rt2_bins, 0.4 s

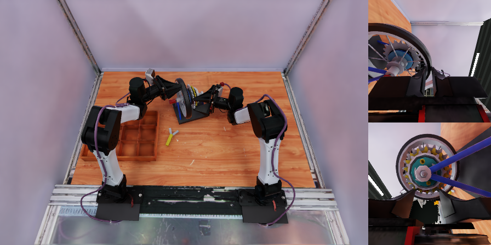R 407 -25 131, 29 96 -3, -7 -1 -100, 71. L 434 58 221, 55 -84 0, 0 0 100, 17. Camera -181 8 936, 51 3 -86, 2 -100 -2

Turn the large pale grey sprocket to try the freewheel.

0 126 126 128 129 128 128 13 128 128 128 128 128 128 255
